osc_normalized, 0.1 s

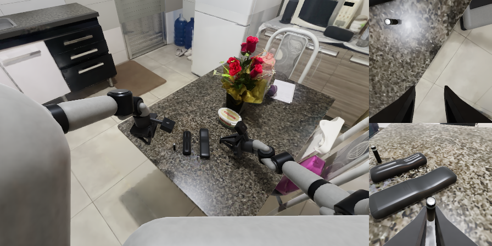R 565 -123 55, 54 76 -36, 82 -57 1, 9. L 505 185 139, -3 -9 -100, -97 25 1, 33. Base. Camera 67 60 685, 69 -1 -72, -1 -100 1

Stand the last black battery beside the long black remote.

[0.002, -0.005, -0.021, 0.003, 0.001, -0.009, 0.95, 0.000, 0.000, 0.000, 0.000, 0.000, 0.000, 0.24, 0.000, 0.000, 0.000]
